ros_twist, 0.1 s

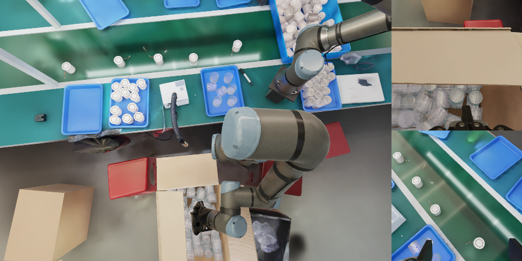R 375 -295 614, 49 -1 -87, -3 -100 -1, 87. L 80 637 224, 41 33 -85, 62 -79 0, 0. Camera 197 432 1216, 9 -15 -98, -84 -54 0

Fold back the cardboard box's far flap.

right_twist: {linear: {x: 0.000, y: 0.000, z: 0.000}, angular: {x: 0.00, y: 0.00, z: 0.00}}
right_gripper: {position: 0.087}
left_twist: {linear: {x: -0.004, y: 0.003, z: 0.003}, angular: {x: 0.00, y: 0.00, z: 0.00}}
left_gripper: {position: 0.000}
